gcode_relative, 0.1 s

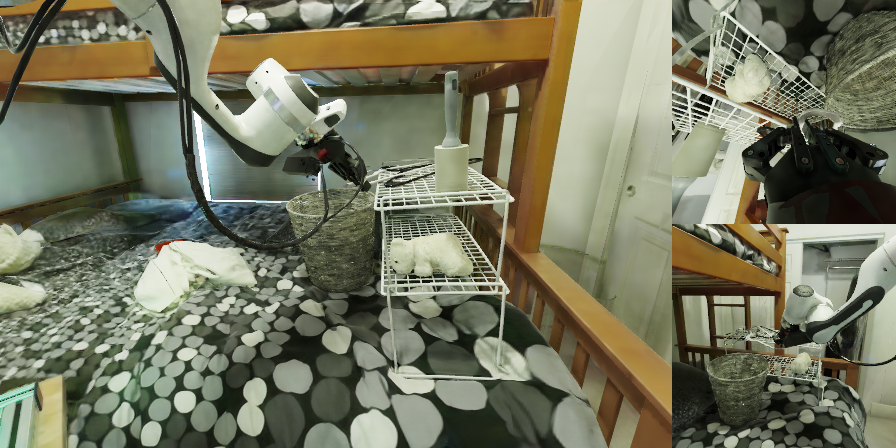R 759 126 348, 67 -17 -73, 14 98 -11, 12. Camera 217 -476 507, 57 76 -30, 80 -61 -1

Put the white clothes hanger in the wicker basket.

G91 G1 X-8.3 Y4.1 Z14.3 A1.3 B0.7 C1.0 S0.0
